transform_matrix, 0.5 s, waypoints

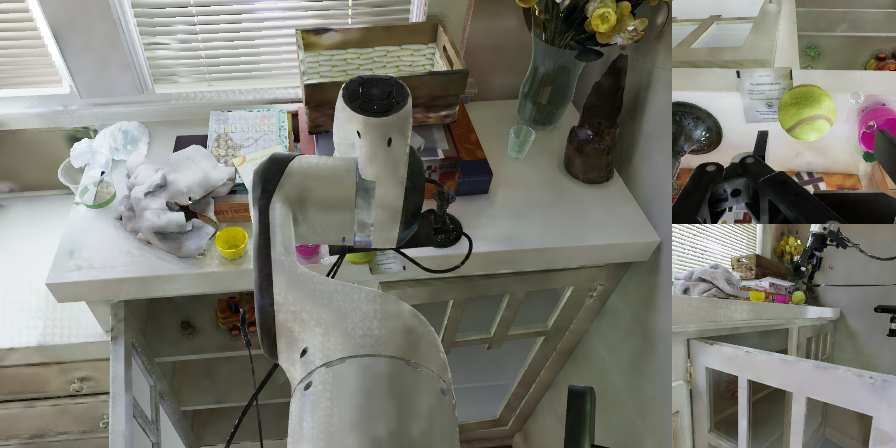R 610 -228 119, 28 -10 -96, 21 98 -4, 78. Camera 93 -17 757, 63 -21 -74, -31 -95 0
matrix: -0.937 0.210 0.280 0.610 0.191 0.977 -0.096 -0.228 -0.293 -0.036 -0.955 0.119; gripper: 0.078

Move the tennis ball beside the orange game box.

matrix: -0.933 0.216 0.289 0.637 0.195 0.976 -0.099 -0.238 -0.303 -0.036 -0.952 0.057
